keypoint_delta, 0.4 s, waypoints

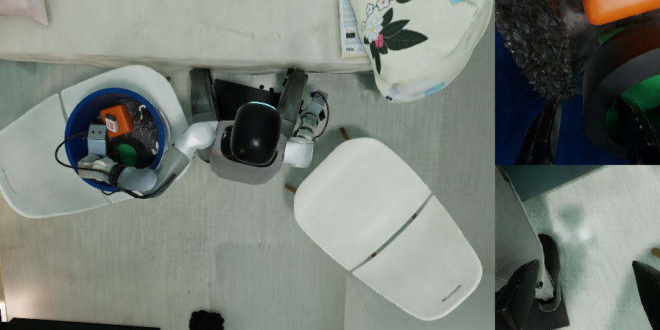R 242 1639 -61, 21 90 38, 90 -3 -43, 78. L -444 1257 -202, 2 100 4, 100 -2 0, 44. Camera 1908, -1 98 -18, 100 1 0

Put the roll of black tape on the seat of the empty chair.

R500500500 L502505501456500499544498499
